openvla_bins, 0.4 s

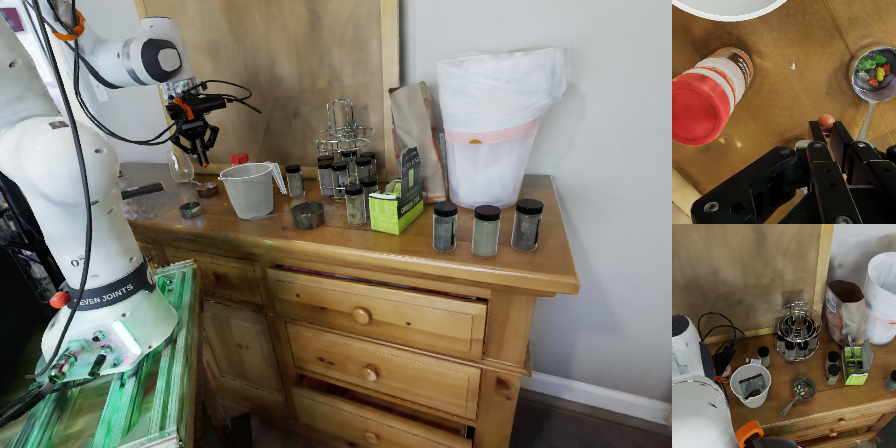R -375 -180 974, 8 83 55, -82 37 -44, 11. Camera 373, -11 -89 -44

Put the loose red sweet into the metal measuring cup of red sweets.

112 136 170 116 125 117 0
